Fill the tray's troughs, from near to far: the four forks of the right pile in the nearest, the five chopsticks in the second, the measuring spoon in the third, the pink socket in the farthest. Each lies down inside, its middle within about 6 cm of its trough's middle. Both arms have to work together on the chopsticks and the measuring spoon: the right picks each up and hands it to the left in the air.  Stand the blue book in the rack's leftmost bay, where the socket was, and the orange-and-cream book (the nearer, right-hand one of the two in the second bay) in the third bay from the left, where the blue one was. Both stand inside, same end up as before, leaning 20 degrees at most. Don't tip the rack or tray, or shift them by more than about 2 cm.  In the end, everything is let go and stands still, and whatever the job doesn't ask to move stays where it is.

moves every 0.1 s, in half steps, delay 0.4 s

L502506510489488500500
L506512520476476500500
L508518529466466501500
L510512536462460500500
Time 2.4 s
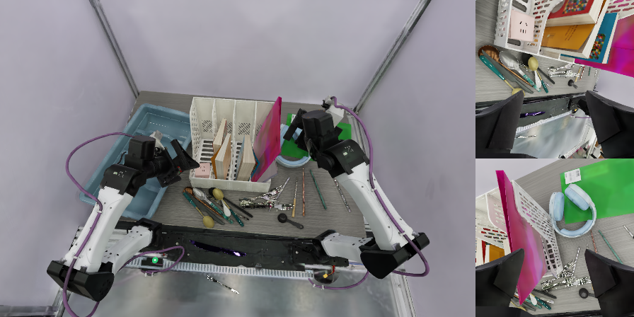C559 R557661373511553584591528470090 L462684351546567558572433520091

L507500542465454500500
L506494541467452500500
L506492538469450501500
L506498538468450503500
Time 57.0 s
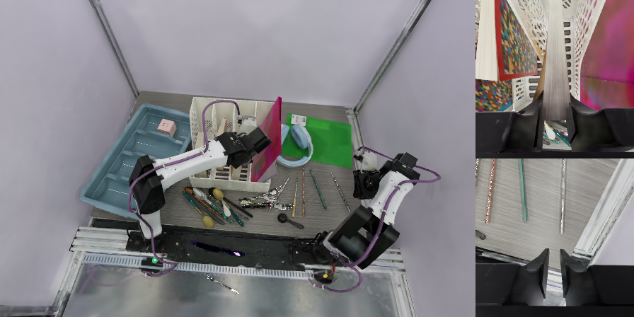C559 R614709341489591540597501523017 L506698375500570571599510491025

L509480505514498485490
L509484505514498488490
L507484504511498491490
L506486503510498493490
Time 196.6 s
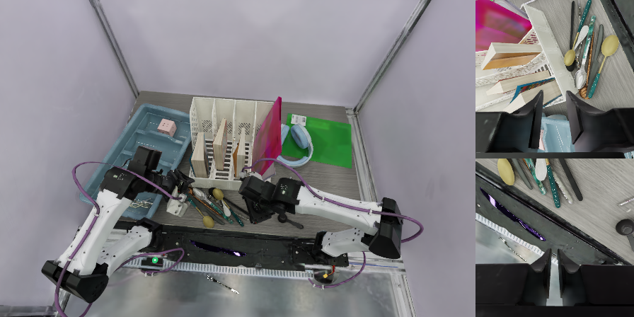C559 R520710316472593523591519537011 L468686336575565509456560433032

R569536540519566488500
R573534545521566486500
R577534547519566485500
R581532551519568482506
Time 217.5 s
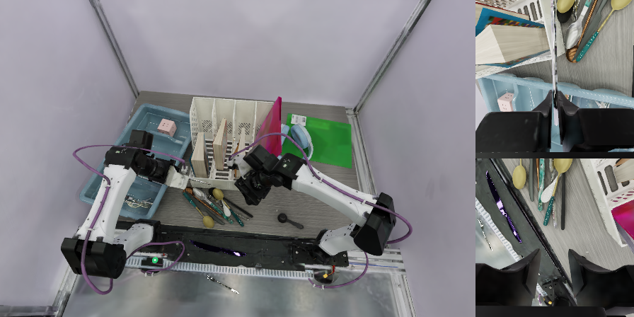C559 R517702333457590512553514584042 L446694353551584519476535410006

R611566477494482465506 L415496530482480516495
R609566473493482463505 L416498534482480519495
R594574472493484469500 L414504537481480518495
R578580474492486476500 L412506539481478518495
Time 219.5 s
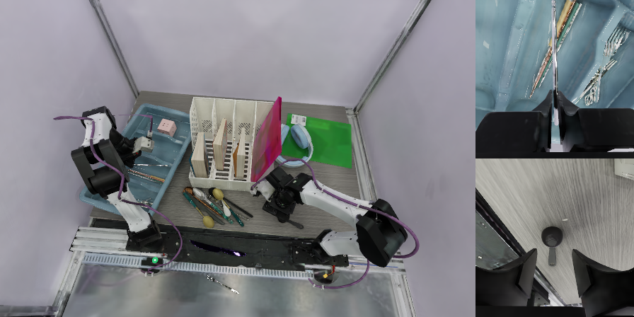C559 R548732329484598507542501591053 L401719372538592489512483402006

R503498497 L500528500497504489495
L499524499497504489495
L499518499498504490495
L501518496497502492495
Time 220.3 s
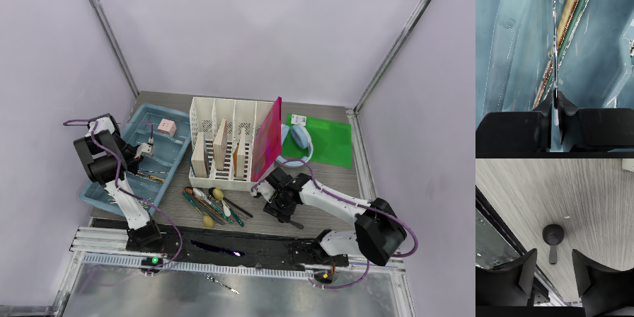C559 R549732328485599505542501591053 L400732373544587480506475403006

L501516496497502494514
L500512497498502496511
L498510496498500496510
L502506491497500494500
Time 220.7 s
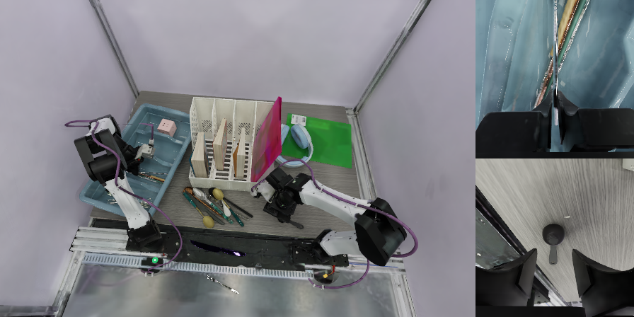C559 R549732328485599505542501591053 L401734373545587478505473404006

L504504487495500493500
L505502486495500493500
L505502486495500493500
L505500486495500493500
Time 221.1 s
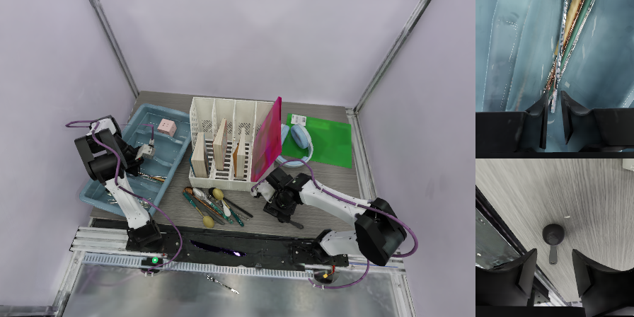C559 R549732328485599505542501591053 L400735374544587480505475403017

L507500487494500495500
L507498490496502496500
L505498494
L503498497
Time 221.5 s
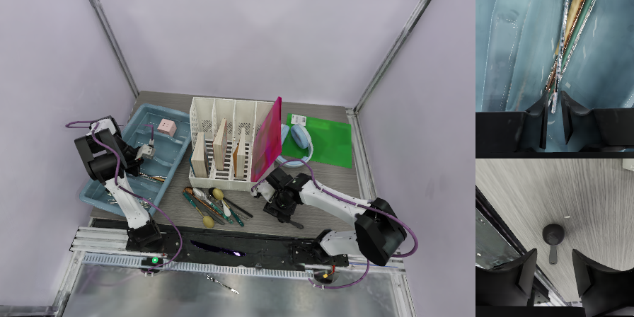C559 R549732328485599505542501591053 L400736374545587480505475403017

hold
hold
hold
hold
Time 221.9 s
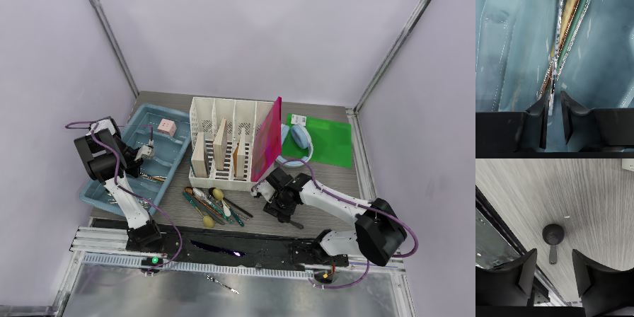C559 R549732328485599506542501591053 L400736372547586478504473404017

R497506497
R498512493
R498524493
R498536493
R500542494
R498540496
R497532497
R497532497
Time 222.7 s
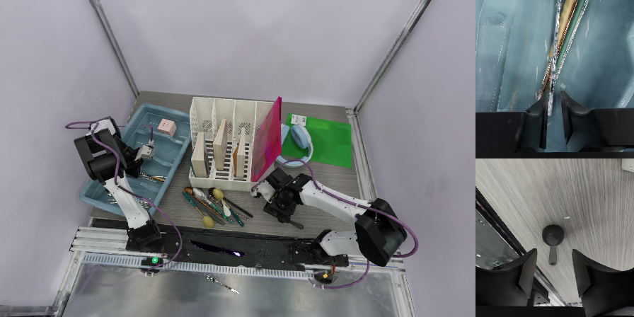C559 R549734328485599506542501591053 L401736372547585477504472404017

R498530496
R500530494
R500530492
R501530493
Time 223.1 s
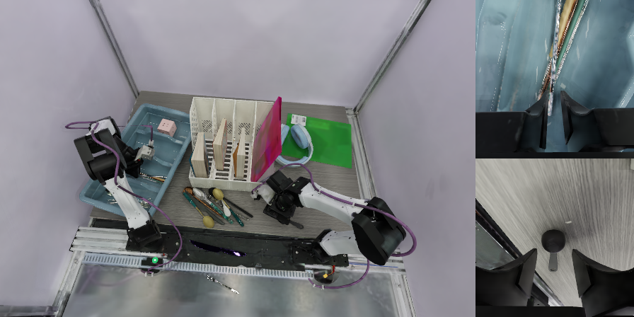C559 R549737328484598507542500591053 L401736372547585477504472404017

R501530493
R501528493
R500522492
R500518492
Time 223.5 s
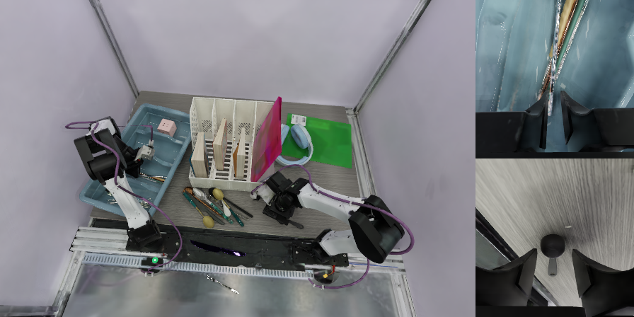C559 R549739328484598507542500591053 L401736372547585477504472404017

R502516491
R504516490
R504516490
R504514490
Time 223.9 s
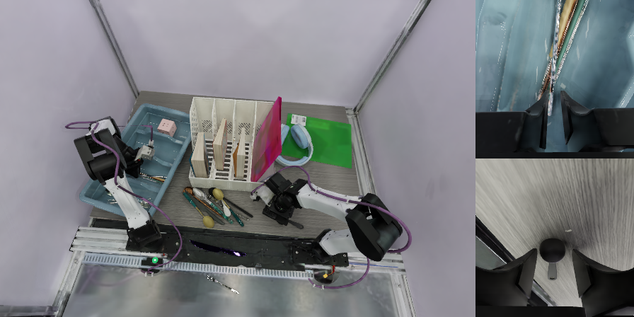C559 R549741329484598507542500591053 L401736372547585477504472404017

R503508494
R503508494
R503508494
R503508494
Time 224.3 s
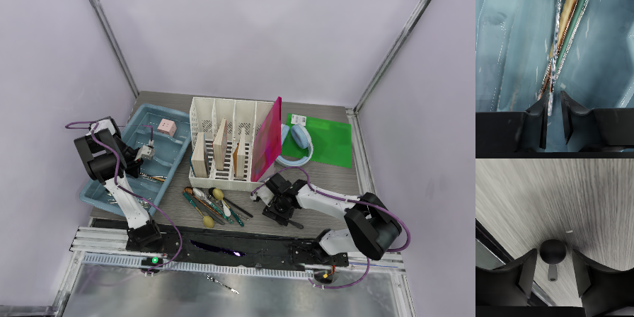C559 R549742328484598507542501591053 L401736372547585477504472404017

R503508494
R503508494
R503508494
R503508494
R503508494
R503508494
R503508494499498499493
R503508494499498499493
R503508494499498499486
R502508491496498499486
R502508491496498499486
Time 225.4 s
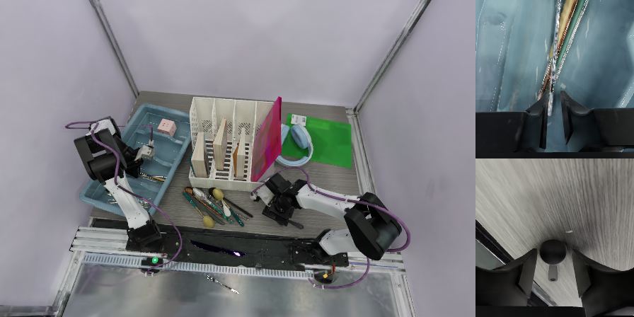C559 R549742328484598507543500590052 L401736372547585477504472404017

R502504491496498499486
R502504491496498499493
R502504491497498497493
R502482491496498499493 L499472501504496501500
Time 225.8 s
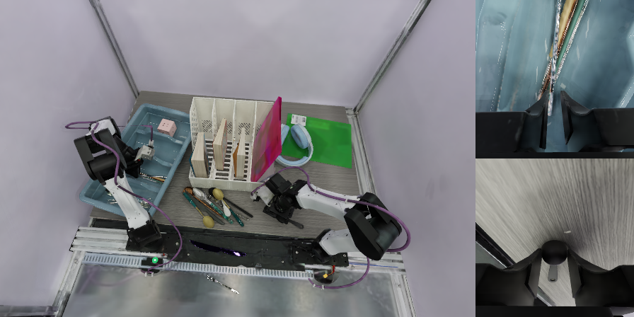C559 R549742329484598508543499590038 L401736372547585477504472404017

R502460491 L499446501510494501500
R490428499502500504490 L500408503520490502500
R475396509508500512490 L502372504530486503500
R447400528518500525490 L513356507535482500500
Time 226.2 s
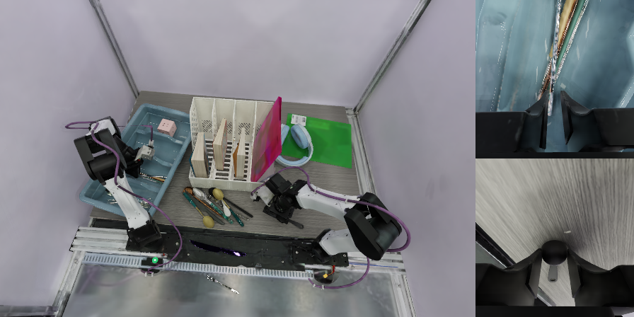C559 R549742329484598508543499590037 L401736372547585477504472404017

R436422531521502530490 L527360506537478496500
R440454521517502529490 L537388501531480490500
R433464522517502532490 L557412501526482483500
R422460531523502540490 L574424500526482481500
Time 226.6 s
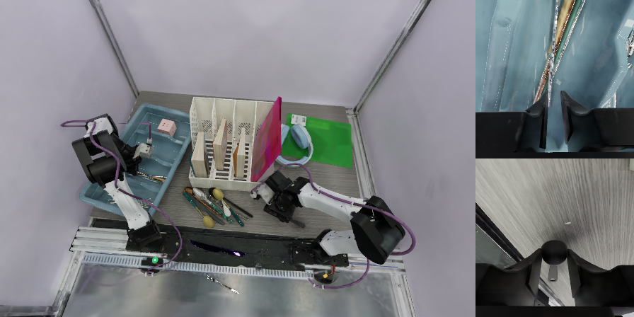C559 R547732330482598511543498590037 L400725373545588487507482402017

R421460533523502543490 L579434500523484478500
R419456531523500546490 L593442494523486475505
R418452527522500547490 L599446496524488471505
R420448524522498544490 L595454495522488471500
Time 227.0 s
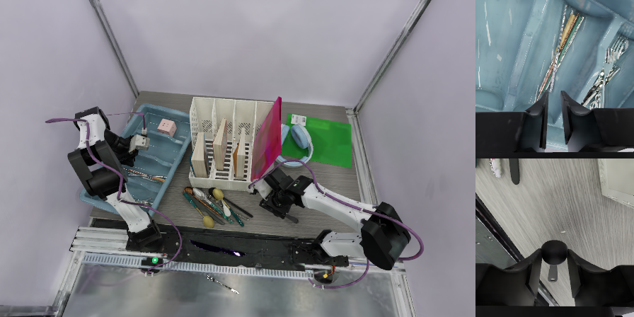C559 R540729333473595518544496590037 L404711374547588503514496401017

R419438520522498547490 L595452495524490468500
R421428517520496549490 L596450493526490466500
R427428514519496547490 L592454492523492467500
R427422511517494549490 L593452485521496465505
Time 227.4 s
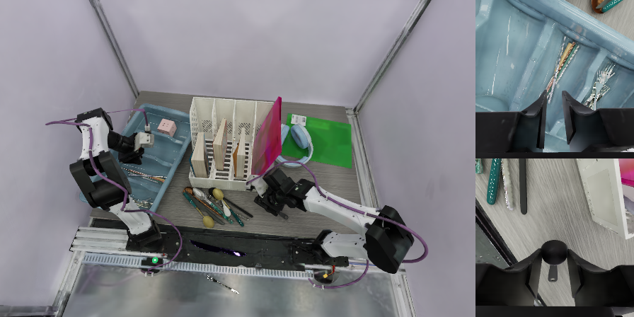C559 R532727336458587526545495589037 L416704372555583513519503402021

R425420510519494550490 L594450481521498462505
R431422507517492549490 L587456477518500462500
R431416507519492550490 L591454472517502461500
R431410507520492552490 L592452474518504460500
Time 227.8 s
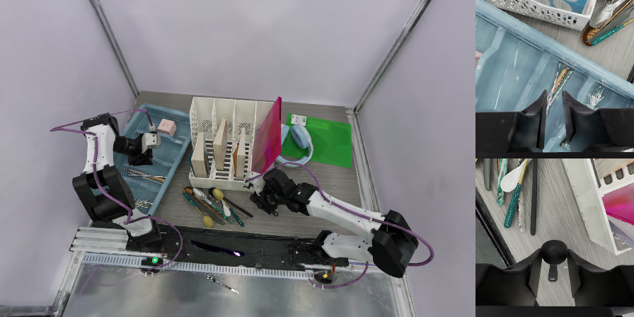C559 R524721338445577532546495589037 L428698370564574520522508403022

R434410507520492549490 L590456474517504461500
R435404505520490552490 L592454474515506460505
R435398505520490552490 L592452474515506460505
R439400504520490552490 L588454475513506460500
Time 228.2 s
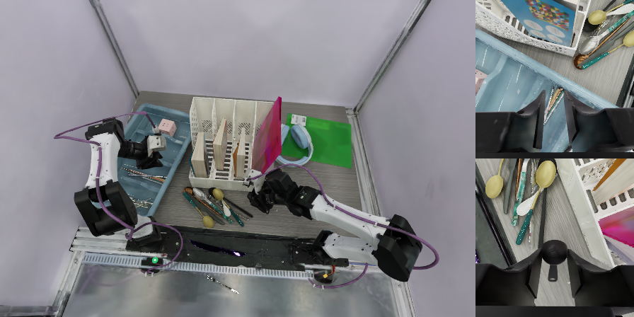C559 R516715338432564535545498589037 L440693365573564523522511403026

R441394502520488552490 L590454474511508461500
R442390501522488553490 L590452474510508460500
R446392499522488550490 L585454478511510461500
R446384496523488554490 L585454475510512460505
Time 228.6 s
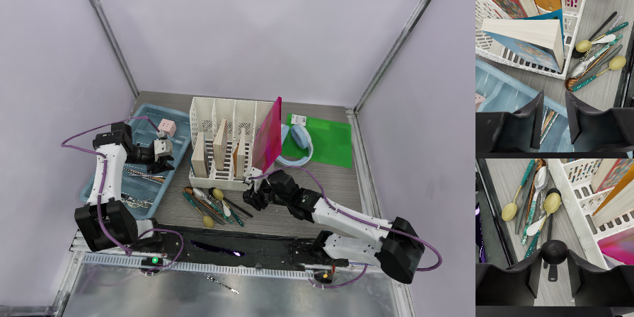C559 R510708339422550537543500590037 L452689360582552523519513403030

R449380493523486554490 L585450475507514460505
R453384495523488551490 L580452476507514463500
R457376493523486554490 L574448465504518463500
R459374489523484554490 L566446455503522465500
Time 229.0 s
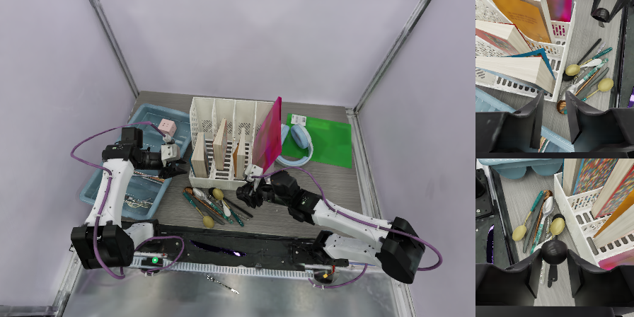C559 R503700339414534537540501592037 L464685354589540520517513402032

R466388490520486549490 L555450455502522469500
R474382481525484550490 L552452444500526470500
R482374472526482551490 L547454434500530470500
R487386469524482544490 L537462442500526476500
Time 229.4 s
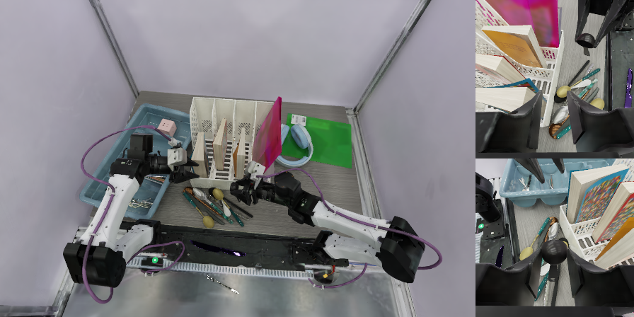C559 R498689339408514536536502593037 L475681349595527514511511401035

R494382465526482546490 L529462445502524477505
R499386463524482544490 L522466452501522482505
R504392463524482542490 L519474453501522484500
R506404467521486536490 L514478461504518487500
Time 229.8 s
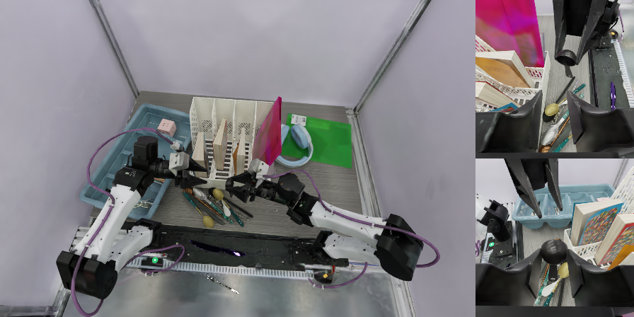C559 R495679338405496531531501595037 L482676340599516501500507400035

R509414467520488532490 L508484477504512490500
R512424470518488528490 L504490487505506491500
R512428470517490526490 L504494493505506494500
R512430473518490525490 L503496494507504495500
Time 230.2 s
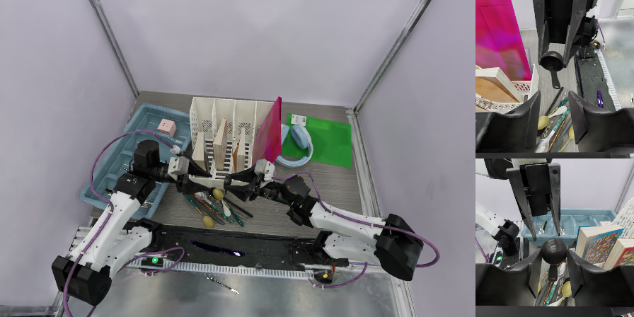C559 R494669335405480525525499597037 L485673334599510493492505400040

R513434474516492523490 L503494494507504495500
R513436474516492523490 L501494496507504495500
R513438474515492522490 L501496496506504497500
R513440474515492522490
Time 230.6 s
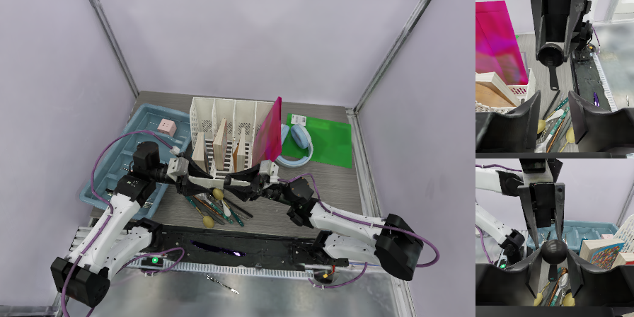C559 R494665333406473521522497597037 L485672333599508492491505401040

R512446478513494518490
R511454480510494515490
R509460484510496512490
R509462484509496511490
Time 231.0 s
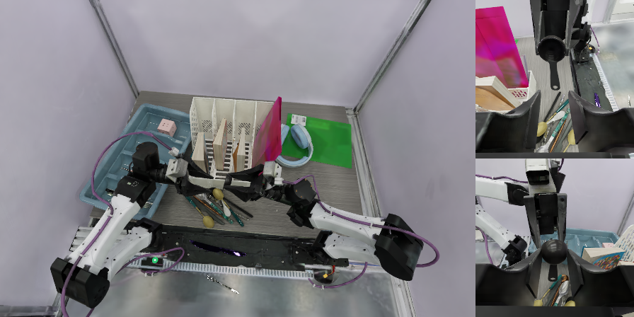C559 R495661331407467517520495598037 L485671332599507490489508401040

R509464484509496511490
R508464486507496510490
R508466486507496510490
R507474490506498508490
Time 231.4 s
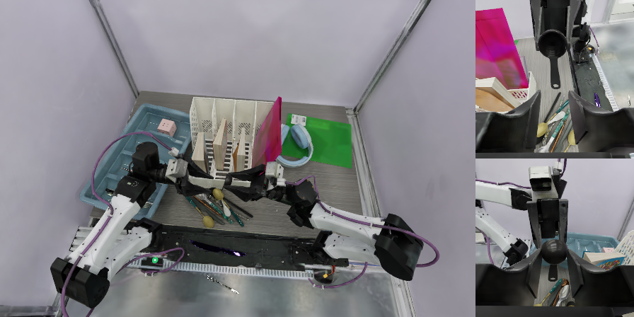C559 R495660330408465516519494598037 L485671332599507490489508401040

R503482494503498506490
R500492500
hold
R497498503
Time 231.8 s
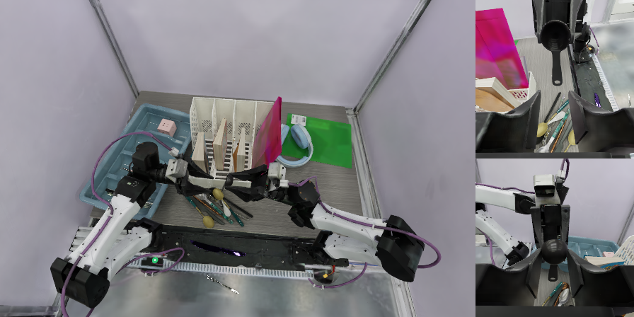C559 R496656329409461513518491598037 L486671332599507490489508401040

R499500504
R499500504
R499500504
R499500504
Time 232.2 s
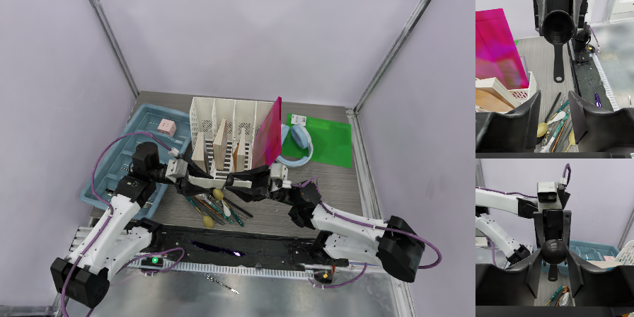C559 R496655328409460512517491598037 L485671332599507489489509401040

R499500504
R497500503
hold
hold
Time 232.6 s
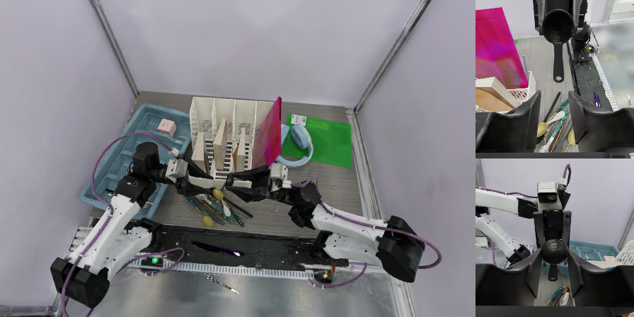C559 R496655328409460512517491598037 L485672332599507489489508401040

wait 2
L518500495
L532500489
L542500487
L531502499499492499500
L526500513500488497500
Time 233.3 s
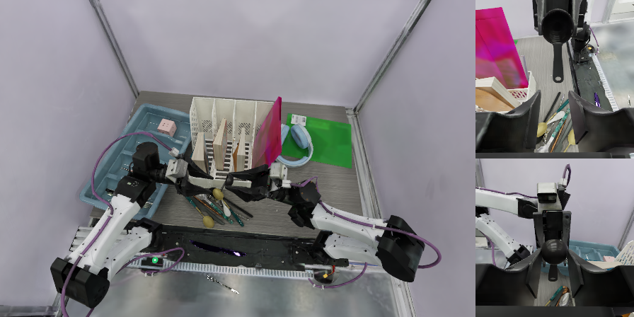C559 R496655328409460512517491598037 L486672332599507489489508401040

L523498516500488497500
L523496516503490497500
L523496510501492499500
L520498513501492499500
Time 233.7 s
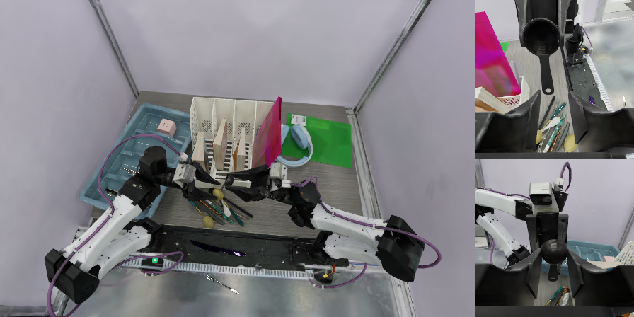C559 R496655328409460512517491598037 L491673327599508485484507401040

L515496514501492499500
L516494512501492496500
L517494511501492496500
L513492509503494494500
